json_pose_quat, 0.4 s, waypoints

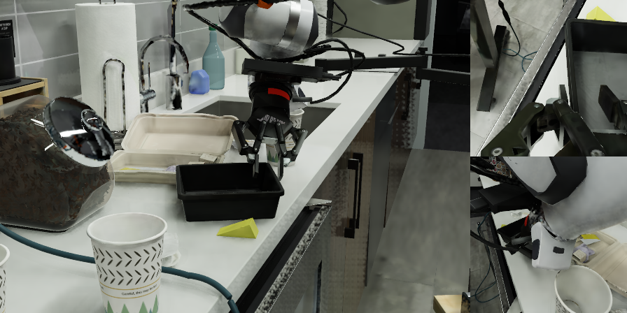R 445 362 53, -71 7 -71, -4 99 13, 40. Camera -614 445 385, 96 -2 -28, -2 -100 0
{"arm": {"position": [0.445, 0.362, 0.053], "rotation": [0.380, 0.045, -0.922, -0.054], "gripper": 0.040}}

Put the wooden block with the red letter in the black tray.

{"arm": {"position": [0.478, 0.402, 0.100], "rotation": [0.272, 0.273, -0.921, -0.054]}}
